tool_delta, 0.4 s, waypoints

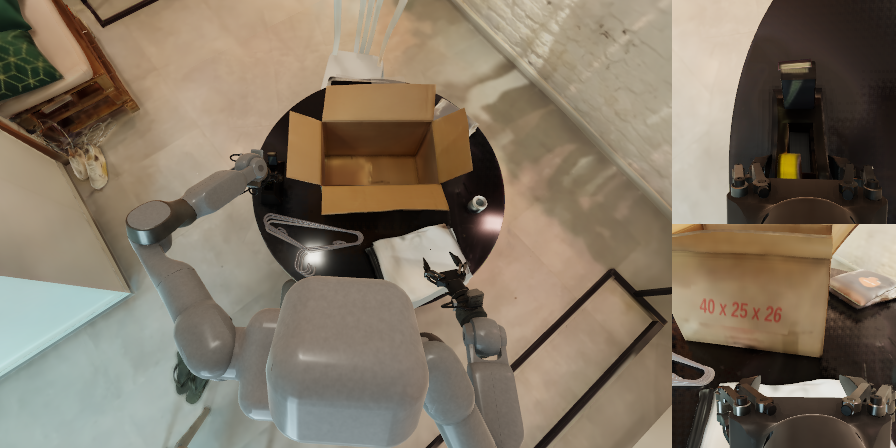R 325 1051 217, -17 57 80, 98 0 21, 89. L -263 1203 567, 2 94 35, 100 0 -6, 64. Camera 1251, 0 95 30, 100 0 0

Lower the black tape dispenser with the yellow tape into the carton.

L555496447500501500458
